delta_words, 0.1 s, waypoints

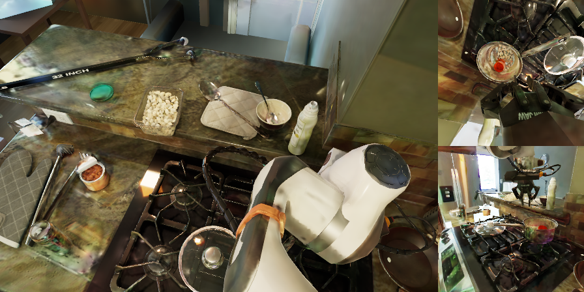R 214 647 287, -5 97 24, -95 3 -32, 32. Camera 896, 1 80 60, 100 -1 0

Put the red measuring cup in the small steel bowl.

R right 64 down 55 away 35 tipaway 1 ccw 11 tipleft 2 close 5
